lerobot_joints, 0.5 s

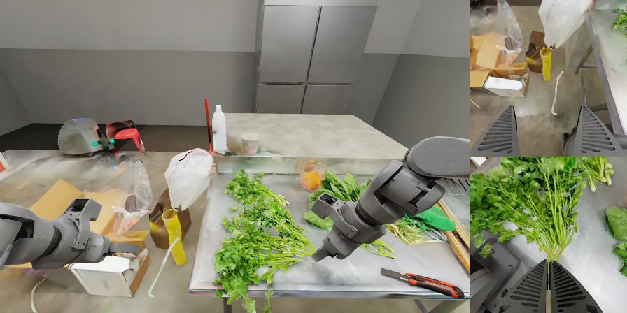R joints 68 -81 -132 -136 111 -58 -30, 375 -221 96, 20 16 -97, 62 -78 0, 3. L joints 90 57 -44 -137 -124 67 62, 377 371 116, 50 1 -87, 1 -100 -1, 119. Base. Camera 42 26 636, 86 0 -51, 0 -100 1
{"right_j1.pos": 67.6, "right_j2.pos": -81.3, "right_j3.pos": -132.3, "right_j4.pos": -136.0, "right_j5.pos": 111.1, "right_j6.pos": -58.2, "right_j7.pos": -29.5, "right_grip.pos": 3, "left_j1.pos": 89.7, "left_j2.pos": 56.7, "left_j3.pos": -43.6, "left_j4.pos": -136.6, "left_j5.pos": -124.3, "left_j6.pos": 66.5, "left_j7.pos": 62.1, "left_grip.pos": 99, "forward.pos": 0.0, "left.pos": 0.0, "turn_left.pos": 0.0}

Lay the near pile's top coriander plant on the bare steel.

{"right_j1.pos": 75.2, "right_j2.pos": -88.3, "right_j3.pos": -147.4, "right_j4.pos": -139.4, "right_j5.pos": 123.8, "right_j6.pos": -47.2, "right_j7.pos": -49.5, "right_grip.pos": 1, "left_j1.pos": 89.7, "left_j2.pos": 56.7, "left_j3.pos": -43.6, "left_j4.pos": -136.6, "left_j5.pos": -124.3, "left_j6.pos": 66.5, "left_j7.pos": 62.1, "left_grip.pos": 99, "forward.pos": -0.1, "left.pos": 0.0, "turn_left.pos": 0.0}
